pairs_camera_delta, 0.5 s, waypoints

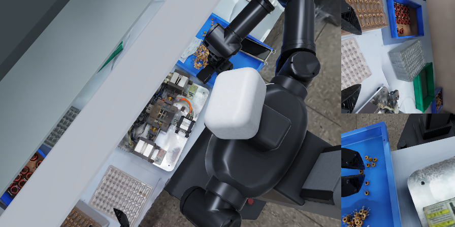R 259 -164 1319, 25 33 91, -67 -62 41, 9. L -246 366 981, -46 -52 72, 82 -56 13, 92. Camera 1288, 0 -23 -97

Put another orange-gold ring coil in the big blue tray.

R: position x=+4 y=+2 z=+24 rotation rx=+0.2 ry=+0.2 rz=+0.0 grip=+15
